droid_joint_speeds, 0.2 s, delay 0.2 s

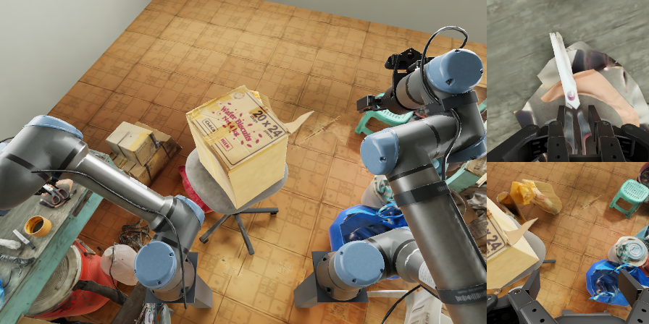R joints -72 -53 -113 -77 83 16, 368 -339 542, 47 1 -88, -1 -100 -1, 87. L joints -22 -141 -85 -43 90 17, 383 883 18, 0 1 -100, 77 -64 0, 29. Camera -162 19 1173, 50 2 -86, 0 -100 -2

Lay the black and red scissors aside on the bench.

[0.00, 0.00, 0.00, 0.00, 0.00, 0.00, 0.00, 0.00, 0.00, 0.00, 0.00, 0.00, 0.00, 1.00]
